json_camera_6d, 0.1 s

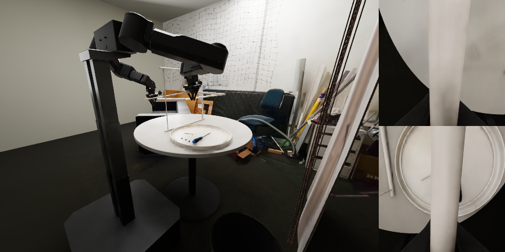R 25 -186 985, 10 92 39, 77 18 -61, 18. L -327 -198 1304, 4 94 34, 75 19 -63, 16. Camera 409, 0 -95 -31
{"right": {"position": [0.025, -0.186, 0.985], "rotation": [0.628, -0.361, 0.689, 0.772, 0.179, -0.610], "gripper": 0.018}, "left": {"position": [-0.327, -0.198, 1.304], "rotation": [0.655, -0.281, 0.702, 0.755, 0.188, -0.629], "gripper": 0.016}}

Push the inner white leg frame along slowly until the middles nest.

{"right": {"position": [0.027, -0.157, 0.977], "rotation": [0.656, -0.301, 0.692, 0.750, 0.158, -0.642], "gripper": 0.017}, "left": {"position": [-0.334, -0.177, 1.302], "rotation": [0.651, -0.249, 0.717, 0.759, 0.200, -0.619], "gripper": 0.017}}
